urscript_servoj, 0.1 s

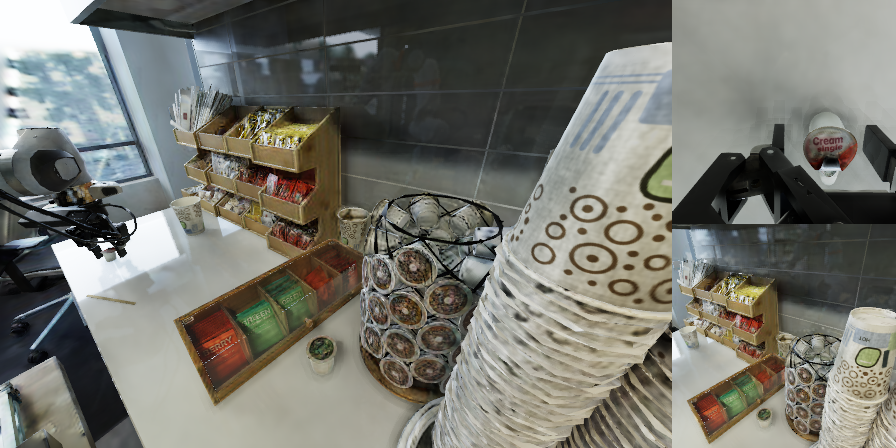R joints 32 9 18 -134 -6 144 14, 332 395 16, 1 0 -100, -64 77 -1, 60. Camera 251 -486 414, 70 53 -47, 59 -81 -2
servoj([0.5601, 0.1542, 0.3086, -2.3412, -0.1128, 2.5097, 0.2477])
rq_move(81)

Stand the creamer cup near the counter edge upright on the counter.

servoj([0.5608, 0.1574, 0.3076, -2.3385, -0.1118, 2.5070, 0.2469])
rq_move(94)
